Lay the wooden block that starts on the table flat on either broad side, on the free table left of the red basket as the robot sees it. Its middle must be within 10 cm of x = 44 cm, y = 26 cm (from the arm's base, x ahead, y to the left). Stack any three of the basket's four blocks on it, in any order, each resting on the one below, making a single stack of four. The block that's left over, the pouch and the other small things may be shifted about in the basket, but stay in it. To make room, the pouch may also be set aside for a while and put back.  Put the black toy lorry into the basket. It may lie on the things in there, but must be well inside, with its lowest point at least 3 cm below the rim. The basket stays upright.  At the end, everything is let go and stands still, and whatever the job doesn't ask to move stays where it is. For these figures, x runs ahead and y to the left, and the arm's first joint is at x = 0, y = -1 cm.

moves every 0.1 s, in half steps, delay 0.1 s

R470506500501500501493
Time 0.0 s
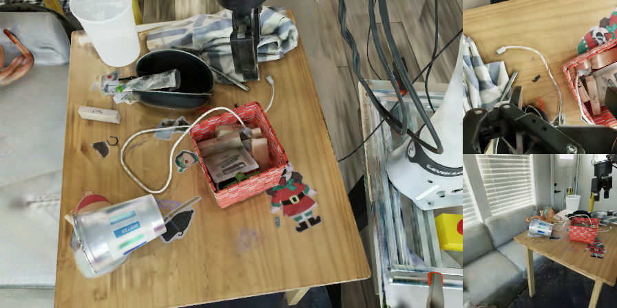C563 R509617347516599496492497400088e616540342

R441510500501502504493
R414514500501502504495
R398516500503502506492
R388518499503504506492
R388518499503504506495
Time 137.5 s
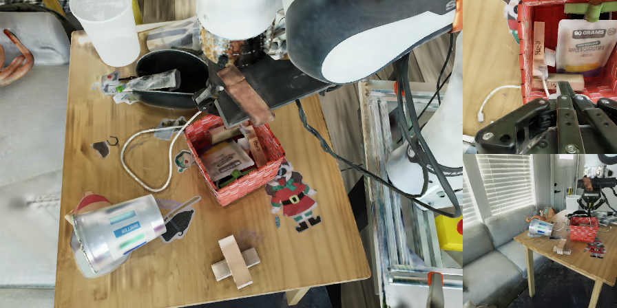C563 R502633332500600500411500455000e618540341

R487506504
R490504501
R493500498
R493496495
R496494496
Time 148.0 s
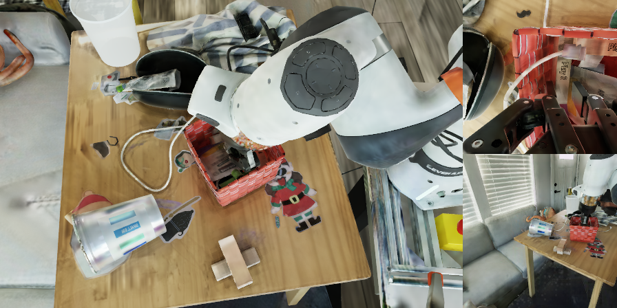C563 R496648330473591532542541419025e617540342

R491510505500506500500
R493508504
R494506500
R494504497
R494504497
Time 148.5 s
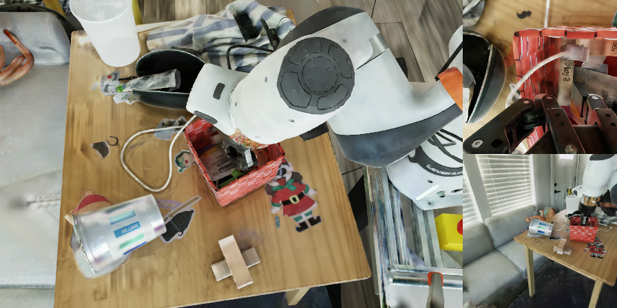C563 R495648331473591532540541418025e616540342

R494504497
R496502498
hold
hold
hold
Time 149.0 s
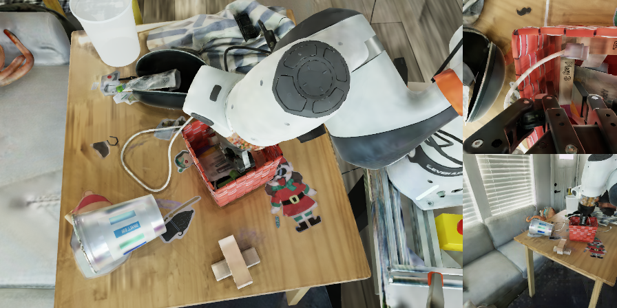C563 R494648330473591532540541418025e615540341

hold
R503502500
R503502500500500500476
R503502500500500500476
R503500500500500500479
R503496500500500500485
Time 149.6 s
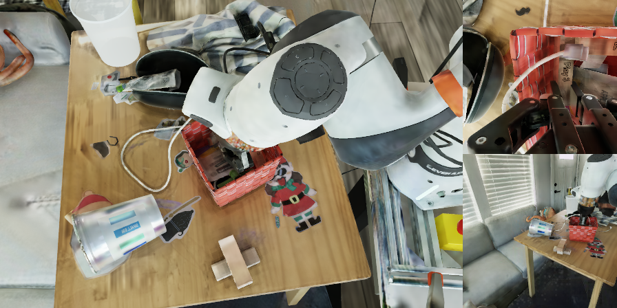C563 R494649330474591532540541418015e615540341

R503496500500500500485
R503496500500500500485
R503496500
R503496500
R503496500
R503496500
R503496500
R503496500
R503496500
R503496500
R503498500
R503498500
R503498500
R503498500
R503498500
R503498500
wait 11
R499498496
R495492494
R485490486
R475488482
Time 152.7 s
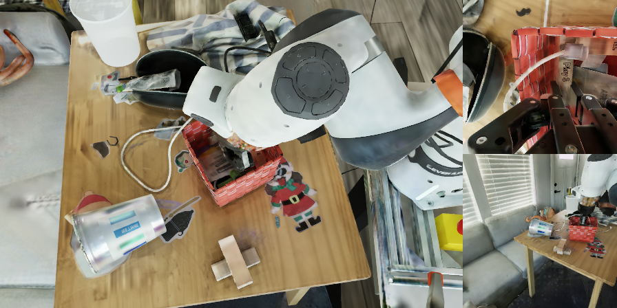C563 R495648330474591533539541418015e615540341

R470480479
R467476476
R472464474
R477454472
R489438470
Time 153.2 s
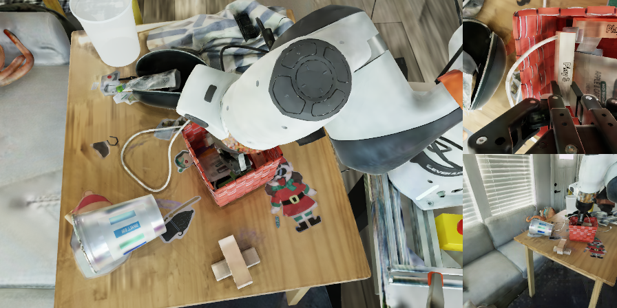C563 R493643326473591533539541418015e616540341

R500426467
R512410468
R520398468
R514424479
R503452489
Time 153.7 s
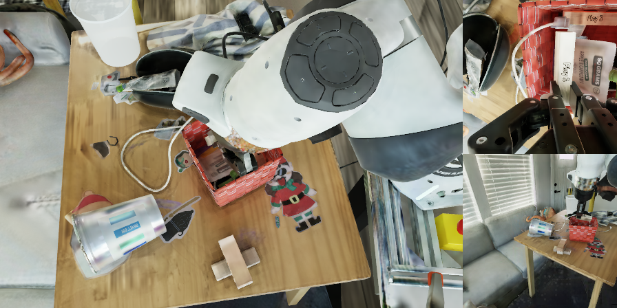C563 R495630321474591533539541418015e620541342

R496482498
R489498502
R487502501
R486502502
R487502501
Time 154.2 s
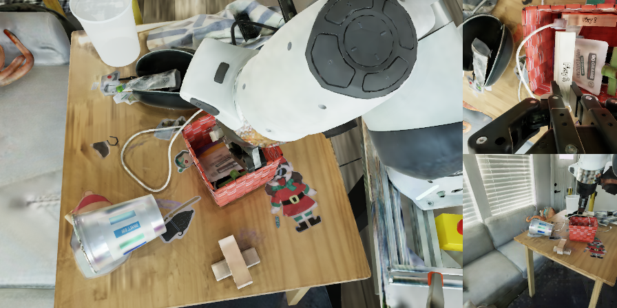C563 R497625320473591533539541418015e623541343

R487502501
R487500501
R489500502
R493500504
R496500504
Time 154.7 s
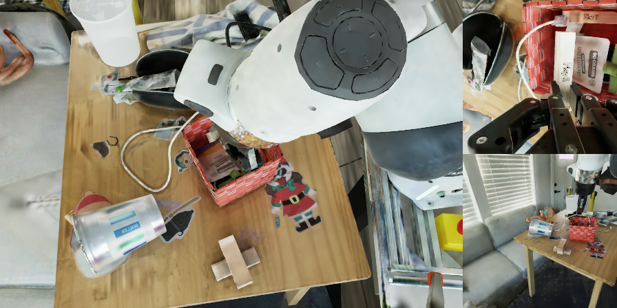C563 R495626320474591533540541418015e622541342

hold
hold
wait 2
R499500469510502505490
R497500440521504508490
R495500429526506508490
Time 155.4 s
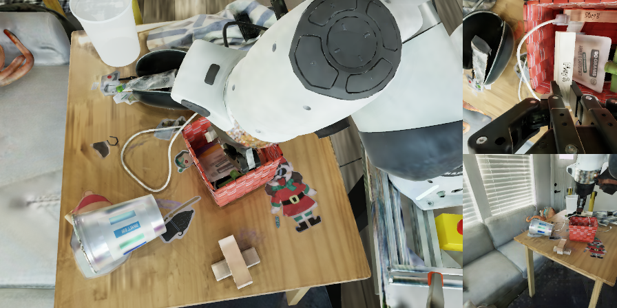C563 R495626318473590534540542419015e620541341

R491502419533508510490
R486500416536510510490
R483500424533512510490
R480500418535512512490
R479498414536512513490
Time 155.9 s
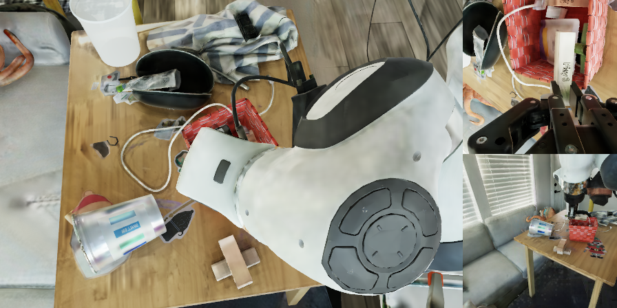C563 R496626303471581551536559428015e610541334

R479498420532510512490
R482506411533510513490
R482512408537512515490
R484510426532510514490
R487526429529510514490
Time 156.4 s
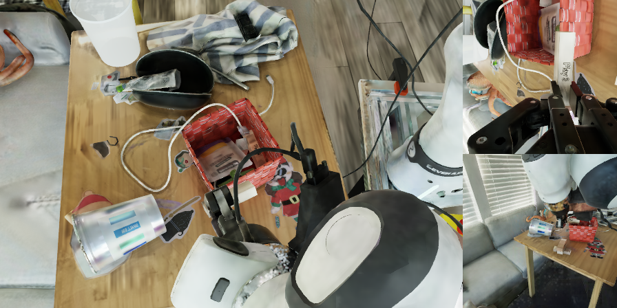C563 R495627290470568567531573439015e594543327

R489532440528508513490
R493530447526508514490
R494520460519506512490
R496518466516506512490
R497512473515504514490
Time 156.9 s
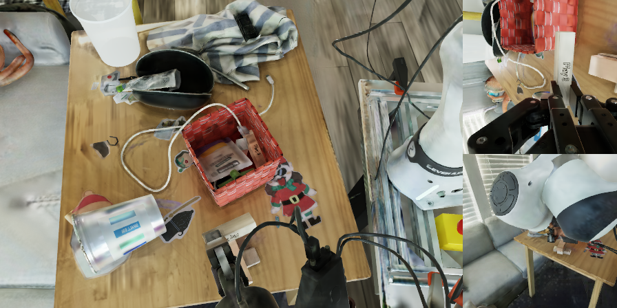C563 R495634281472557577527582450015e578550318

R498510474515504514490
R500508476513502515490
R500508476512502513490
R500506479512502513490
R498504480512502513490
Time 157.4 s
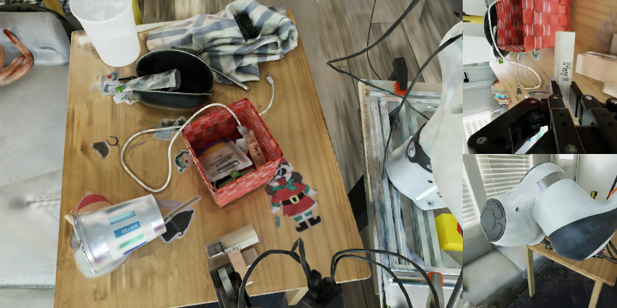C563 R496638278472551581525586455015e573554313

R498504480512502513490
R497502484509500513490
R496498487506500513490
R495492491506500513490
R493488493505500512490
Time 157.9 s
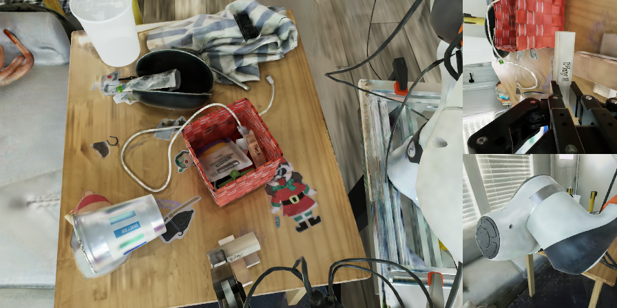C563 R496640277472549583524587457015e571557311

R493486493505500512490
R496488493505500512490
R497492494504500510490
R499496496501500507490
hold
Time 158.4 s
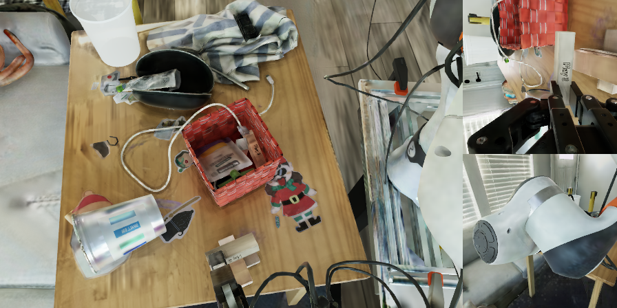C563 R496639276470546584520589459015e571557310

hold
hold
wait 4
R501510499501500499490
R502516496
R502522496
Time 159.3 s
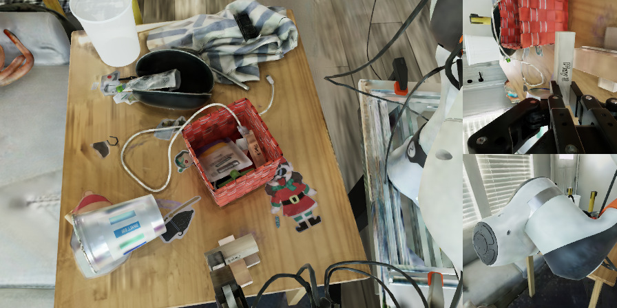C563 R495639276470545584519589459015e571557309

R502520496501500501490
R499520496
R499520496
R499514496
R499516496
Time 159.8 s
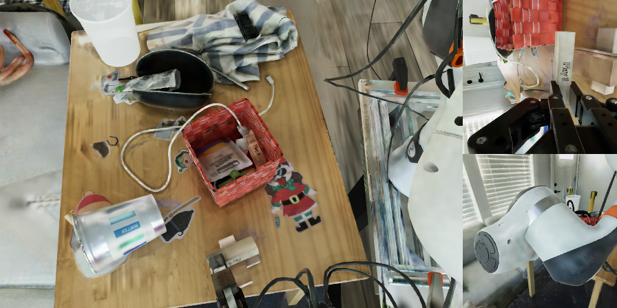C563 R496643276470545584519589460015e569559308

R499516496
R497514497
R497510497
R497506497
R497504497
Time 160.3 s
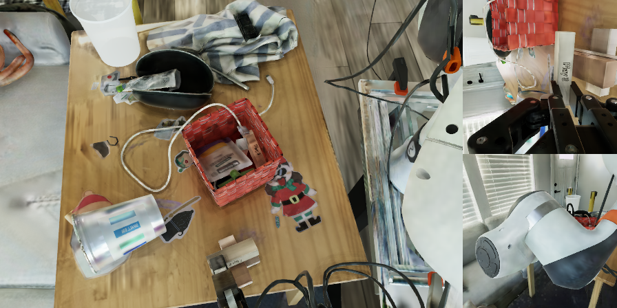C563 R496644276470544585519590460015e569559308

R497504497
R497504497
R497504497
R497504497
R499504499
hold
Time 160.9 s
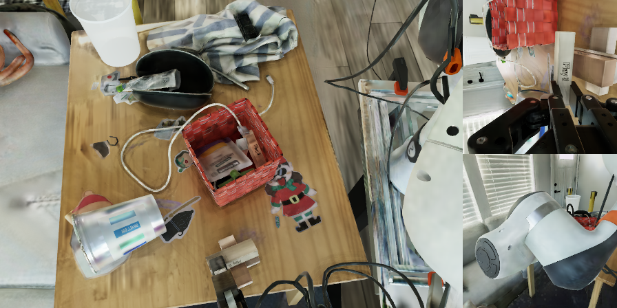C563 R496644275470544584519590460015e569559308

hold
hold
hold
R500502500500500500514
R500502500500500500508
R500502500500500500508
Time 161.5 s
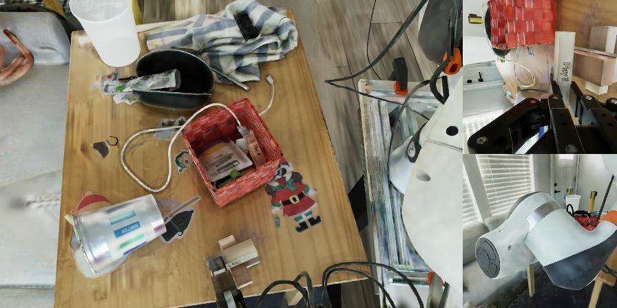C563 R496644275470545584519589459019e569559308

hold
hold
hold
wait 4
R501498501500500500516
R501498501500500500516
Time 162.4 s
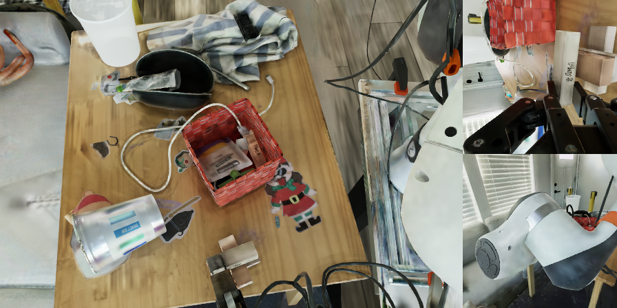C563 R496645275470545584519589459024e569560308

R501498501500500500513
hold
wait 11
R505492482
R509484462
R513478445
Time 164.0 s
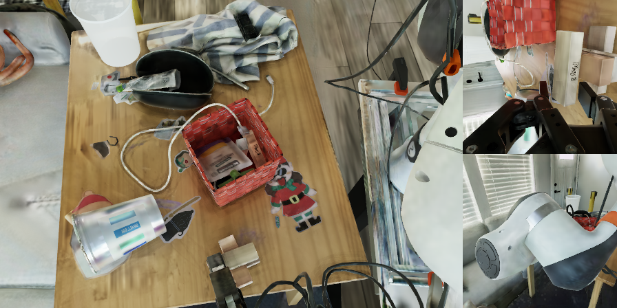C563 R496644274469545584519589459038e569560307

R515472436
R514452468491516502500
R511436503480532505500
R509422546468546507500
R509408573460552509500
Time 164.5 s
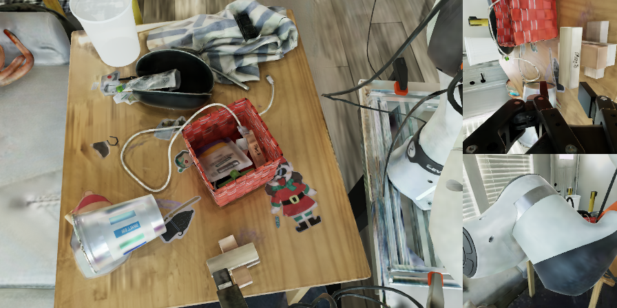C563 R498635270473549583510587452038e572557308

R513414604456554510500
R519426620454552515500
R524458646452550516500
R528482666455550516500
R535500682457550518500
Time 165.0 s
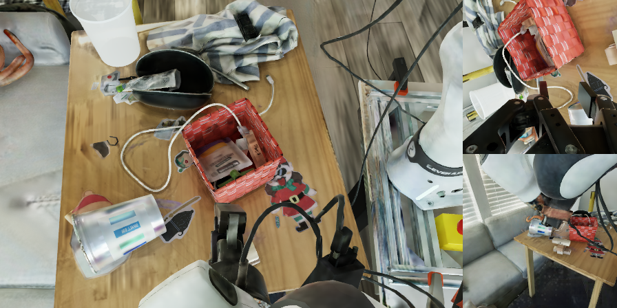C563 R497621292494569572483570431038e583548322

R537506687457550518500
R541508686455550519500
R543508682455548519500
R542506678454548520500
R538504673455546519500
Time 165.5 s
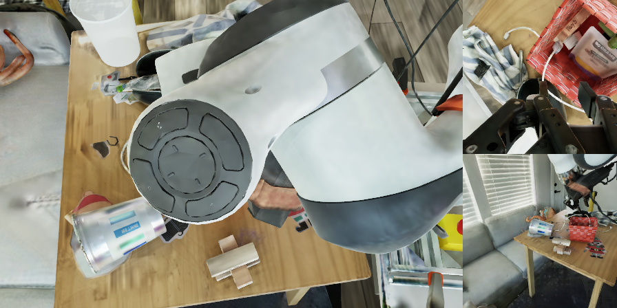C563 R500620328507586551451547427038e604541336

R534504669455544519500
R530504664455544519500
R526506660454542520500
R520506657454542520500
R515518645458538519500
